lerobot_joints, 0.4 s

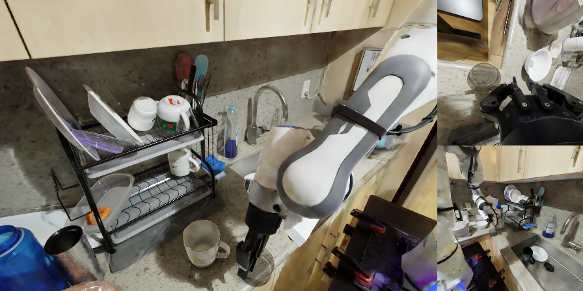R joints -15 10 56 -146 43 162 -5, 363 354 282, -3 43 -90, -5 90 43, 32. Camera 223 600 790, 57 -64 -52, -75 -66 -2
{"j1.pos": -15.3, "j2.pos": 10.1, "j3.pos": 55.7, "j4.pos": -145.7, "j5.pos": 42.6, "j6.pos": 161.7, "j7.pos": -4.6, "grip.pos": 37}

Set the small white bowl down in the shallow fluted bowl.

{"j1.pos": -8.0, "j2.pos": 17.3, "j3.pos": 52.3, "j4.pos": -142.0, "j5.pos": 36.7, "j6.pos": 166.6, "j7.pos": 0.0, "grip.pos": 37}
